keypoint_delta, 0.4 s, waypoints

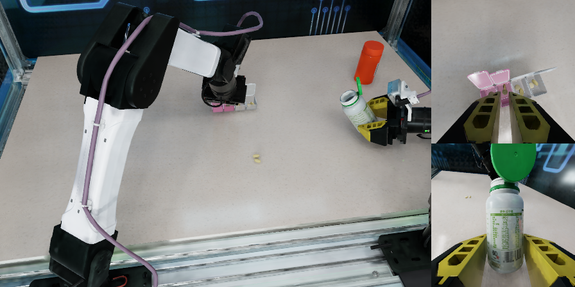R 337 568 655, -90 26 35, 31 -17 93, 49. L 26 578 753, 11 78 61, 99 0 -17, 13. Camera 620, 0 70 71, 100 1 0

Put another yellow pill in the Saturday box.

R500500500504497514495502487 L520470467478511490486513479
